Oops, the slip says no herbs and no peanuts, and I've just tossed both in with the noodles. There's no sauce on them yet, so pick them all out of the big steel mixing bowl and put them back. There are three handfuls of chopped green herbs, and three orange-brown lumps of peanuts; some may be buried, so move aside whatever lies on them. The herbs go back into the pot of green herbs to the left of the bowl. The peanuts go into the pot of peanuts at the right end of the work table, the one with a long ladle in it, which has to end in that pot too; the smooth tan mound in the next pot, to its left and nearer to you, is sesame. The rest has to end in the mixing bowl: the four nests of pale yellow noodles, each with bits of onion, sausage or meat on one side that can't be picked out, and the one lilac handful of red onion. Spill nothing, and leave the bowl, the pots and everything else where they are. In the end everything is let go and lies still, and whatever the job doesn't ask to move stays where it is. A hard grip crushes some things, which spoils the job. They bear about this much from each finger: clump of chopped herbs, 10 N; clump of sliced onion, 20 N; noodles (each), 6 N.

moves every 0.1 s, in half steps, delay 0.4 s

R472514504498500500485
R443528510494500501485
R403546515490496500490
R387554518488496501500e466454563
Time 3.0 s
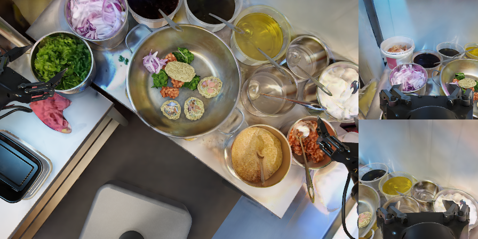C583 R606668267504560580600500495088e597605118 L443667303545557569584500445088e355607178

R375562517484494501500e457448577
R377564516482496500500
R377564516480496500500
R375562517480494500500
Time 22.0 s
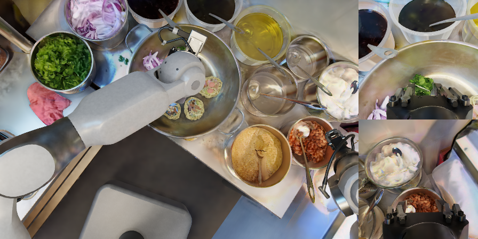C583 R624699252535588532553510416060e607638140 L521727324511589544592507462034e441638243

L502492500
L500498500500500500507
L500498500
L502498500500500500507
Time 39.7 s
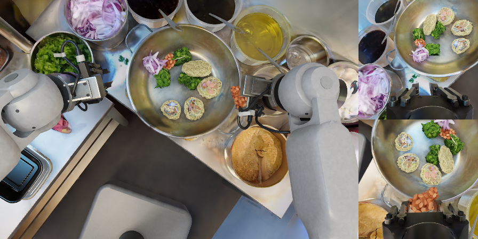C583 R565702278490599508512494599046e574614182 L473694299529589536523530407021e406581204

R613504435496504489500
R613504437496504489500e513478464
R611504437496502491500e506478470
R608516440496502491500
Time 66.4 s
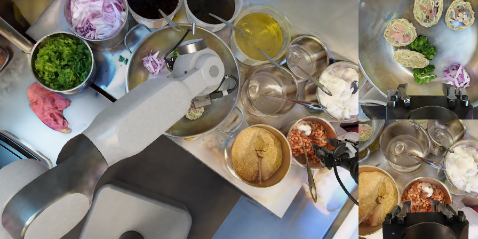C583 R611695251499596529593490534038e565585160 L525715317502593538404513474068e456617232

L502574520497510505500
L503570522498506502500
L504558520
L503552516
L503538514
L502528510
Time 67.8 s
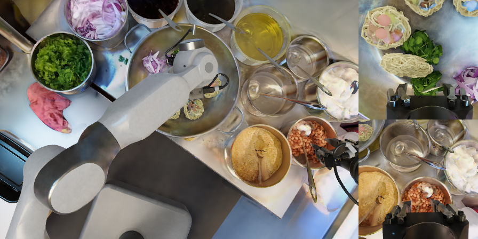C583 R611695251499596529593490534038e565585160 L526736324501593537402509482068e458637238

L500500500500500500495
L500500500500500500495
L500500500500500500495
L500500500500500500495
L500500500500500500495
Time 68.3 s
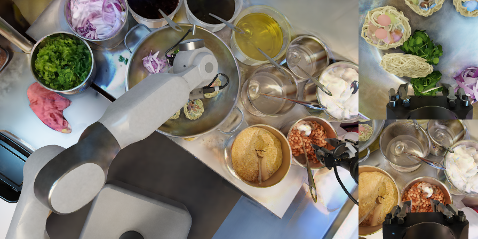C583 R611695251499596529593490534038e565585160 L526736324501593537402509482063e458637238

L500500500500500500495
L500500500500500500495
L500500500500500500495
L500500500500500500495
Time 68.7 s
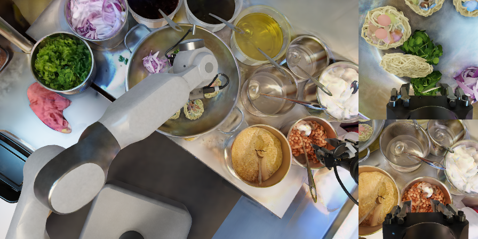C583 R611695251499596529593490534038e565585160 L526736324501593537402509482057e458637238

L500500500500500500495
L500500500500500500495
L500500500500500500495
L500500500500500500495
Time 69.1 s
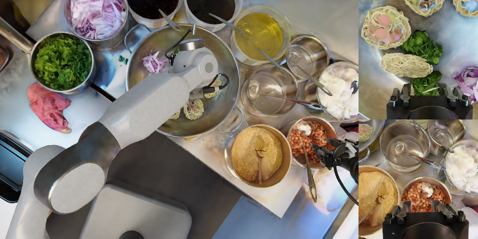C583 R611695251499596529593490534038e565585160 L526736324501593537402509482050e458637238

L500500500500500500508
hold
hold
hold
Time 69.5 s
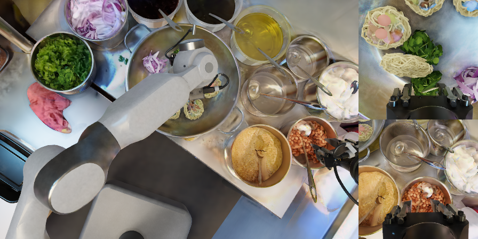C583 R611695251499596529593490534038e565585160 L526736324501593537402509482048e458637238

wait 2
L500498498500500500507
L500496498
L500494498e485508507
L500490500e483508508
L505490495
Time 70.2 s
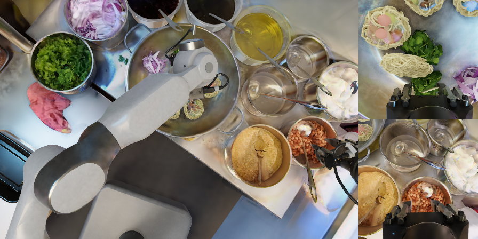C583 R611695251499596529593490534038e565585160 L526736324501593537402509482048e458637238

L503486495
L502482498
L502474498
L501470496500500500507e481494506
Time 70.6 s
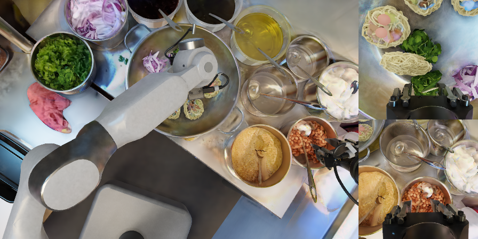C583 R611695251499596529593490534038e565585160 L526734324501593537402508482048e456637239

L501462496e479492507
L500500500500500500507
L500500500500500500500
L500500498498500500507
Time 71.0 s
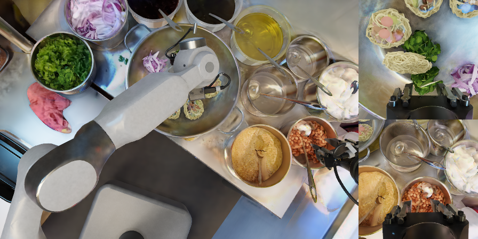C583 R611695251499596529593490534038e565585160 L526731324500593538402508482045e455636239

L502492500
L500496500500500500507
hold
L502498500500500500507
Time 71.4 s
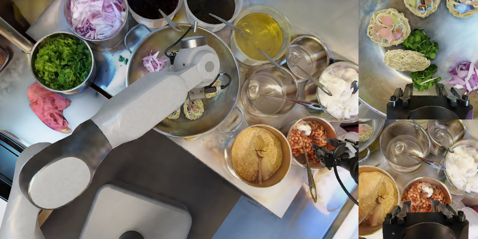C583 R611695251499596529593490534038e565585160 L525729323500593537402507482042e454636239

hold
L502498500502500500507
hold
L500500500500500500507
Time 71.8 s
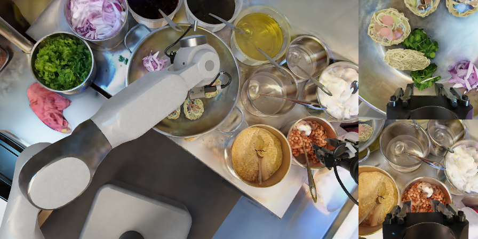C583 R611695251499596529593490534038e565585160 L525728323500593537402507482039e454636239

hold
L498500502500500500507
hold
L500502498500500500507
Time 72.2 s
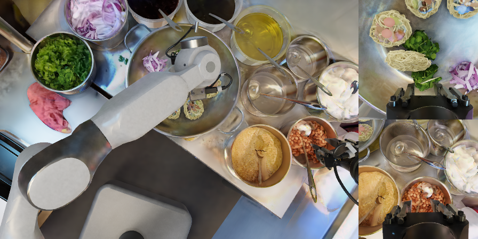C583 R611695251499596529593490534038e565585160 L526728323500593537402508482036e454636239

hold
L500500500500500500507
hold
L500498500500500500507
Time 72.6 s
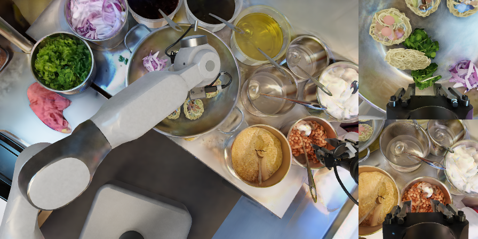C583 R611695251499596529593490534038e565585160 L525728323500593537402508482033e454636239

hold
L500500500500500500507
hold
L500500500500500500507
